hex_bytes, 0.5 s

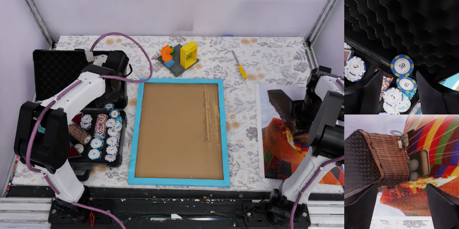R 427 898 487, 22 98 -2, -7 -1 -100, 71. L -250 829 556, -37 81 46, 88 15 44, 49. Camera 929, -2 86 51, 100 2 0

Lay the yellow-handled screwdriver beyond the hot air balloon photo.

8047FA8017F48047FF2C57F78017FF8008008006DF
